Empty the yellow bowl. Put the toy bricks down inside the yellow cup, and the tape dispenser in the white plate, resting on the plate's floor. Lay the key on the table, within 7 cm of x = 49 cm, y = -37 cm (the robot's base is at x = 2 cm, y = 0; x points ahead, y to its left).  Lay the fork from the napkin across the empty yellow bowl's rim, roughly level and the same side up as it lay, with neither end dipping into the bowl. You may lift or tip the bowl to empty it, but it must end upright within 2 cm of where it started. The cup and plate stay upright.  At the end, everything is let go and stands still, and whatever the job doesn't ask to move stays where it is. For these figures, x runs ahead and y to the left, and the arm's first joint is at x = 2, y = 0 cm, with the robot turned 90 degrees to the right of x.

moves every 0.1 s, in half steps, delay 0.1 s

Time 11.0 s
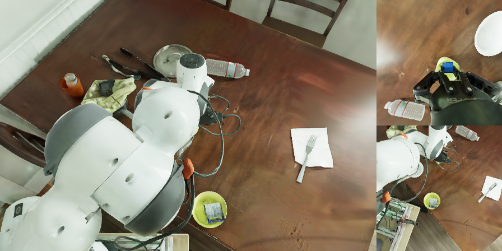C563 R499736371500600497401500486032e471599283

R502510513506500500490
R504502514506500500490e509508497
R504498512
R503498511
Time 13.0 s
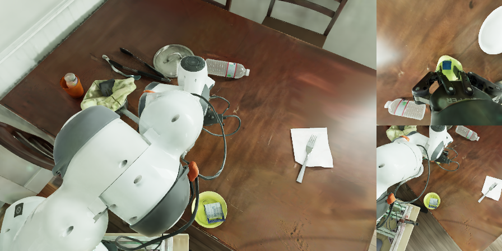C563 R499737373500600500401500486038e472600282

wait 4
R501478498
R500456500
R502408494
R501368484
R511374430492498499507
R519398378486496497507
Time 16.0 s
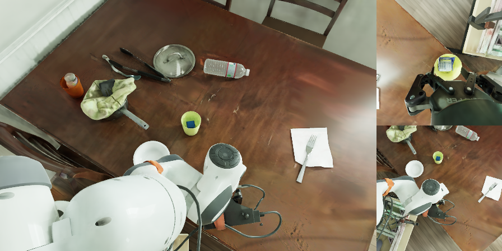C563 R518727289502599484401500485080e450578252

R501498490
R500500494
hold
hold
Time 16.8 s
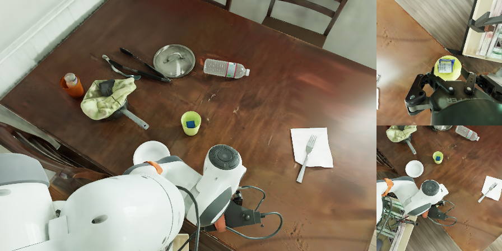C563 R518727288503599483401500484080e449578252

hold
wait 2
R501514496
R501528490
R500546487
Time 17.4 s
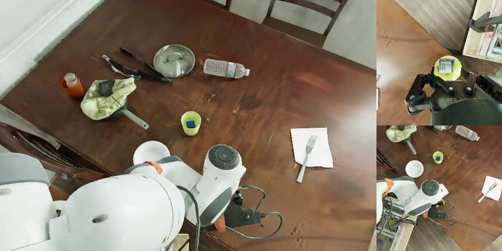C563 R518727287503598483401500483080e450578252

R497560491501500503500
R494562498
R496558505
R501548509
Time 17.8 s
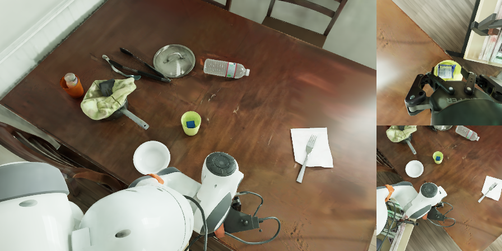C563 R518733284504598481402500482080e454580250

R507540511
R509528511
R511518512
R511512512
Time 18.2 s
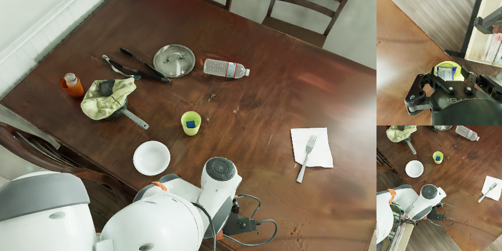C563 R517738283503598482402499482080e459583248

R511508510
R509508509
R508508509
R506508508
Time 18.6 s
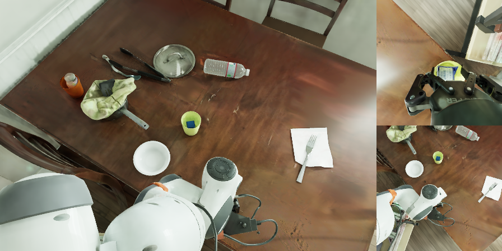C563 R518738284503598482402500482080e460584248

R504508506
R503504503
hold
hold
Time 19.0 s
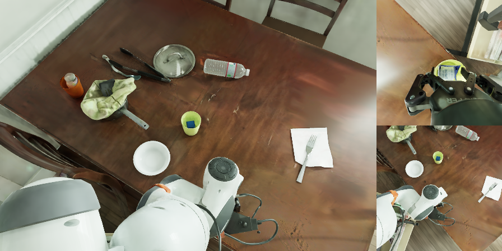C563 R518739285503599483401500483080e462585247

R499498496
R497498495
R497498495
R497498495
R497498495
R499498496
R499498497
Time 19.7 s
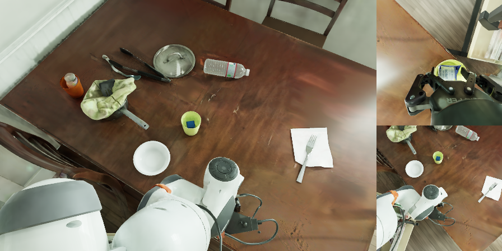C563 R518739285502599483401499483080e462585247

hold
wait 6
R498496499500500500460
R498498499500500500460
R498498499500500500460
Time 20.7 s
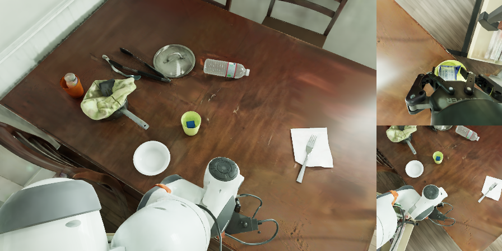C563 R519739285503598483401500483073e462585247

R498500499500500500460
R497500501500500500460
R497500501500500500460
R497500501500500500460
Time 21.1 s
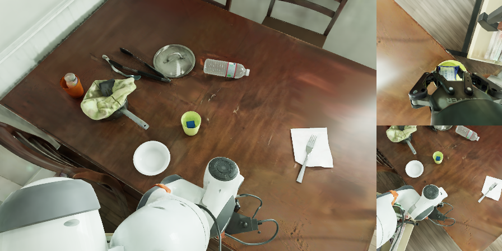C563 R519739285503598483401500483057e462585247

R497500501500500500460
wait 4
R501478503
R502456501
R500408500
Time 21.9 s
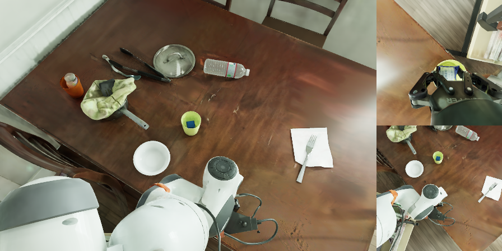C563 R518738285503598483401500483057e460584248

R500370494
R499388483
R478412491497492497490
R463446498501492498490
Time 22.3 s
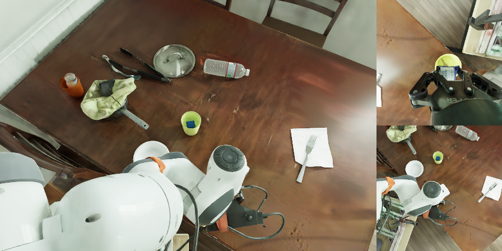C563 R519723289501599486401499485057e446577254

R436448527509488503490
R417468554518484504490
R398484580525480502490e362502580
R384498596527478503490
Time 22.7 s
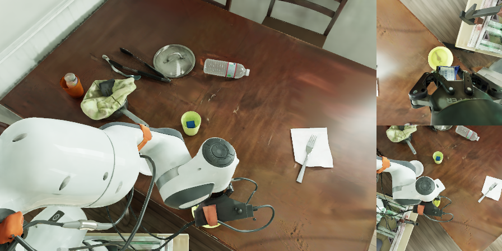C563 R508718296498600494402497481057e428574268

R381508599527478503490
R385514599530478504490
R388518602534478505490
R392520603537480504490
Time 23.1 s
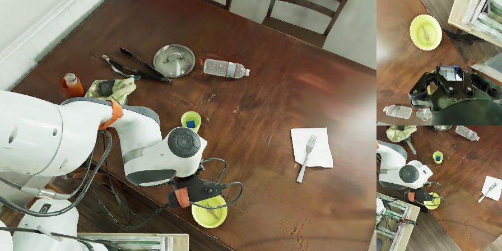C563 R484720316493599509405496469057e413575273

R393524606537480504490
R410548592532484504490
R425574579528486505490
R456596551520492504490
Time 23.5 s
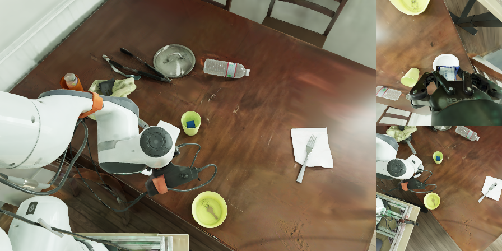C563 R469723330491597522408500461057e412575272

R477608530513496506490
R494598519508500507490
R503584518508502509490e725562497
R507566517506502506490e681560495
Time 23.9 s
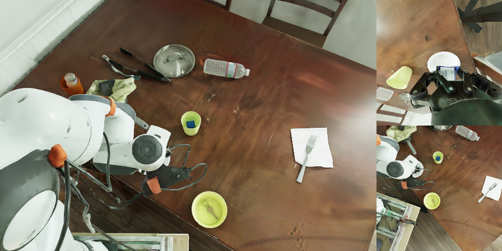C563 R464736333490596526409501458057e437577273

R512554515507500504490
R516542514506500502490
R520534511e588542495
R520524509
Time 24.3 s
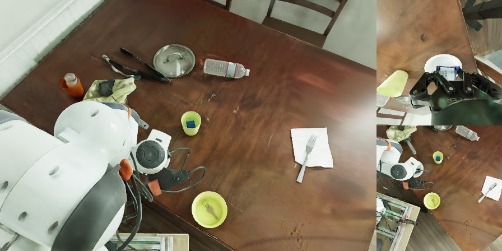C563 R463741334487596527409500458057e452582273

R521516507
R520512504
R520510503
R520510503
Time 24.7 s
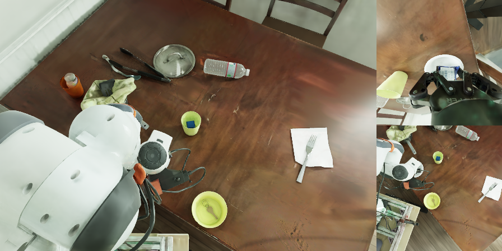C563 R463742334487595527409499458057e456584273

R520510503
R516510501
R510508501
R504504501
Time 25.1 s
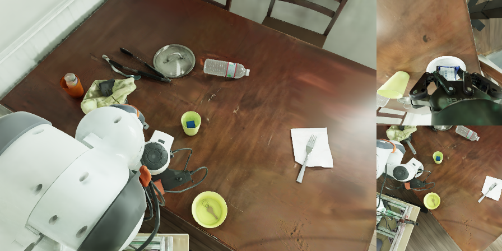C563 R465743334488595528409501458057e458585273

hold
hold
hold
R500496500
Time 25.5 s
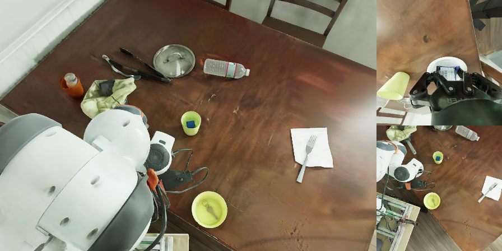C563 R465744335488595528409501458057e460586273

R500496500
R500496500
hold
hold
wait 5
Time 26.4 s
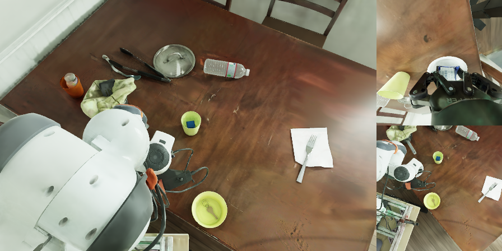C563 R465744335488595528409501458057e459586273

R497500497
R497500497
R495500496
R497500497499500502517
R497500497499500502517
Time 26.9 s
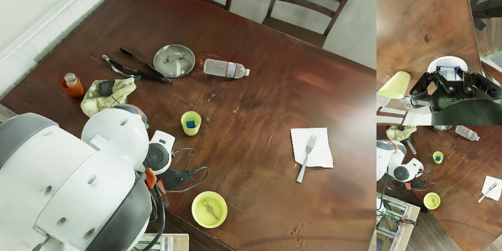C563 R465743335488595528409501458057e459586273

R497500497499500502517
R499500497499502502512
hold
hold
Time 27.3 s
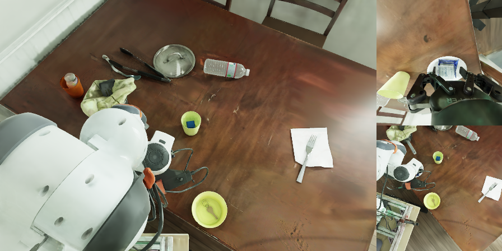C563 R465743335488595528409501458074e459585273

hold
hold
hold
hold
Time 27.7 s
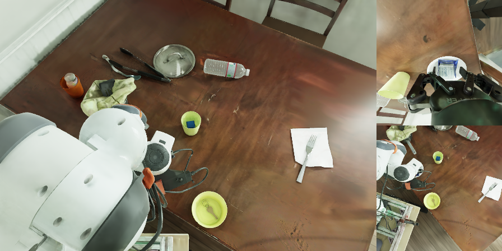C563 R465743335488595528409501459074e458585272

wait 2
R499482502
R499462502
R508418496
R517380487
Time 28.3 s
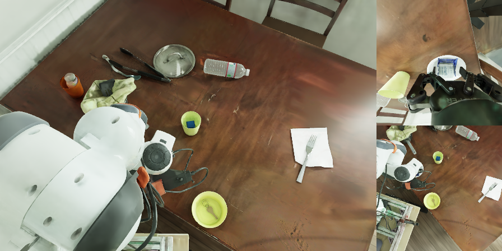C563 R464740336485594529409498459074e449582272

R554386451491492489492
R590406414482486479492e268462514
R614448384474484477487
R624482373473484480493
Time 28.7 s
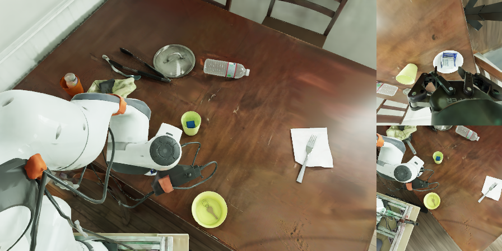C563 R475725329489596525411502454064e427574271

R623506377475484487488
R621516390479484493493
R620520405483484494488
R625520421489484494493
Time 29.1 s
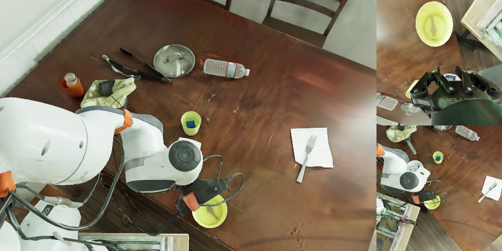C563 R494725306495600506416500446050e427574269

R624528438492482493487
R619536447494482492492
R591558473501488496495
R565576494506494500500e648554416
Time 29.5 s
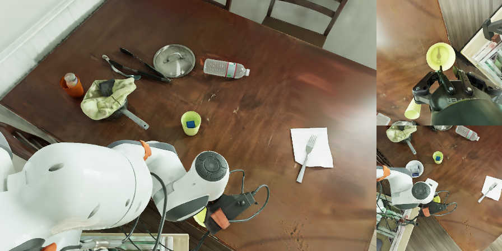C563 R512727290501600496421498439036e442576259

R535578522509496503500e626552437
R519570538511498504500
R513550544512498502500
R511530544510498501500
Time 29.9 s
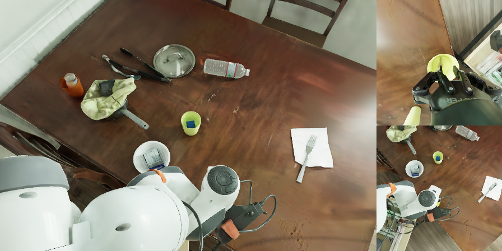C563 R515735288500600496421497439037e454580252

R511516537507498498500
R512510534507496498500
R511508531505496497500
R511508531505496497500
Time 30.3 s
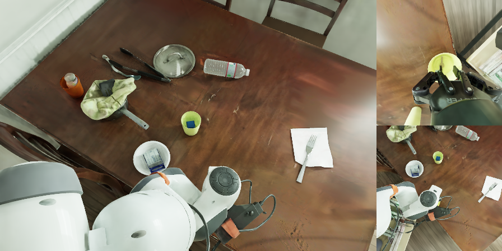C563 R515737290499600497421498439037e457582251

R508510526505498497500
R504508518
R503506509
R501502503
